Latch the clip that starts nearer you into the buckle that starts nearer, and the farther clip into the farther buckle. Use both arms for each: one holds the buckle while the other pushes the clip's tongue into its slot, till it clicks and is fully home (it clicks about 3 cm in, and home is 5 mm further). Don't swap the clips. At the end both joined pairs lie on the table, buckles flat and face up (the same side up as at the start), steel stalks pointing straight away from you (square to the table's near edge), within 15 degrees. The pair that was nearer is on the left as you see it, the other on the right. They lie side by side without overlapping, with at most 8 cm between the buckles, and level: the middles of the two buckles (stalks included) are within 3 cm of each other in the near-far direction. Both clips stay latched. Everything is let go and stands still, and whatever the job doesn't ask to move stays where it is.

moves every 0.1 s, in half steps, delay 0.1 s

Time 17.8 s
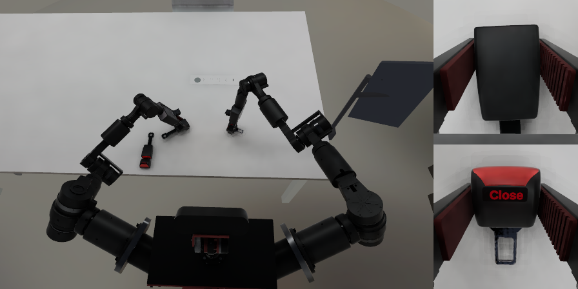C563 R513805433490599505544500590051e572717365 L450804439538590522550500413050e368745357

R503474480500566500490 L550466446502512499490
R505492468500584500490 L569484422500514500490
R502500462500598500490 L583496407500516500490
R502502460499604498490 L589498402501518497490
R499500457499604498490 L589498402501518497490
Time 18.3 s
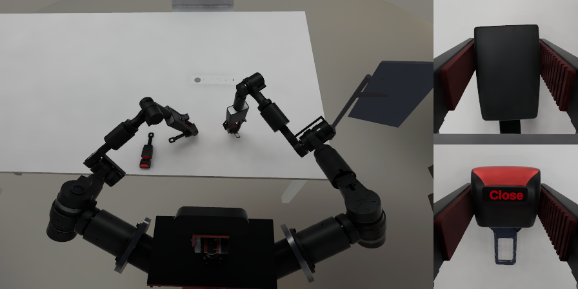C563 R514801425497599510597500523051e574725363 L467798421542589518539500408050e372747356

R500502459500602500490e465536471 L582500405502518499490
R499500457499604503490e461534467 L582500405502518499490
R498502455499606503490 L559500434499512498490
R498502455498606501490 L540498457499508498490
R488500458498594501490 L517500481
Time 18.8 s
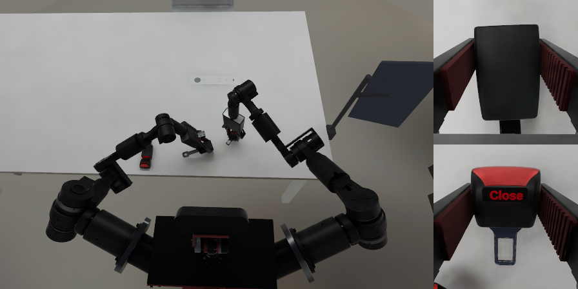C563 R514801414507599508569501428051e565732356 L485799400545589512527500404050e379751354

R479500459498586501490 L506498494
R471500468500554500490
R468500476500522500490
R476500486501508502490
R487500493
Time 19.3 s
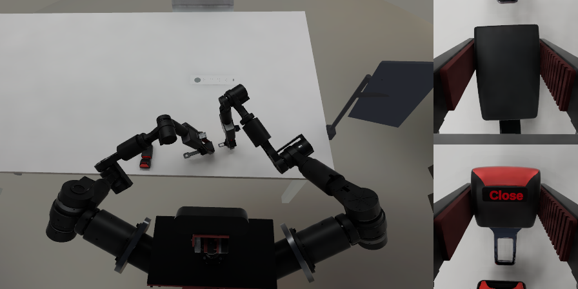C563 R508801407509599504532501405051e557732351 L485799400544589512526500404050e380752354

R495500498e505492509
Re506490510
hold
hold
hold
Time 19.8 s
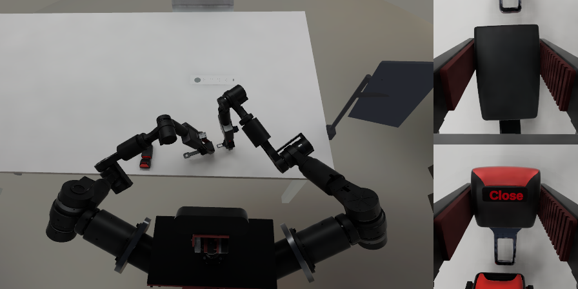C563 R508801406509600504532501405051e558732352 L485799400545589512527500404050e380752354

hold
R500498504
R498496505
R494496506
R490496506
R481496499e491476508
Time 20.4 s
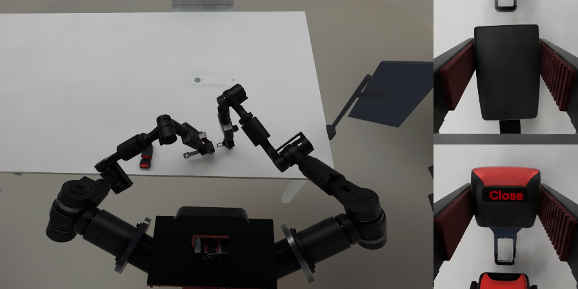C563 R507800408509599504532501405051e556730352 L485799400545589512527500404050e380752354

R475498493e490476506
R473498492
R473500492
R472500491
R472498491
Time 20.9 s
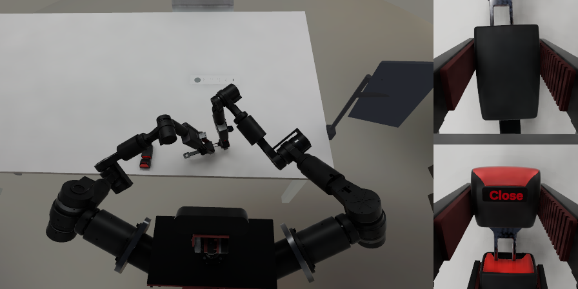C563 R500800406509600504532501405051e553725352 L485799400545589512527500404050e380752354

R469498490
R469498490e482468501
R477500492e489472504
R482498496
R492500498
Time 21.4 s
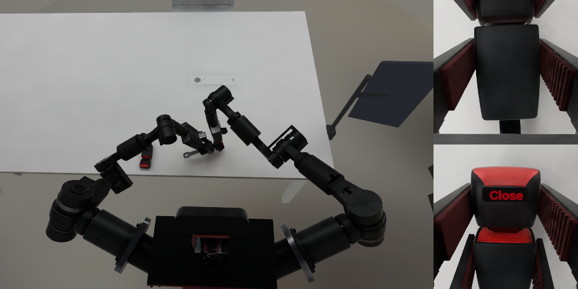C563 R495800404510599505532501405051e549721352 L484799400544589513527501404050e380752354

hold
hold
hold
R500500500498500501535
R502498499498500501535
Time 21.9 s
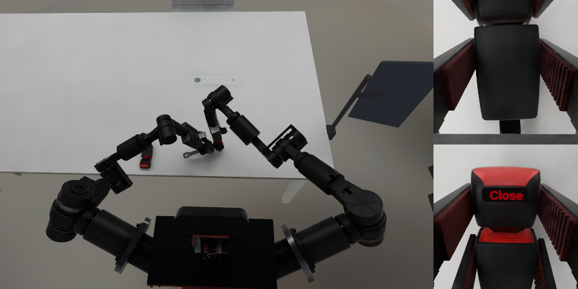C563 R495800404510599504532501405052e549720352 L484799400544589513527501404050e380752354

R505498502500500500532
R512496505500500500514
R539484512
R565474521
R581472521e568522531 L483502498500516500490
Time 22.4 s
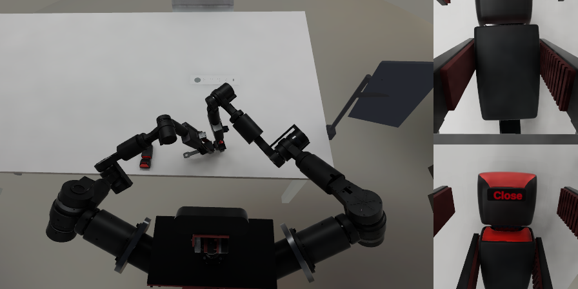C563 R500796406508600504532502405084e555723354 L484799400544589513527501404050e379750355

R583470517e570520530 L468500495500532500490
R603466511 L426500496498560501490
R617462503 L398500491498588501490
R610466500 L380496494498596501490
R601470500 L377496494498602501490
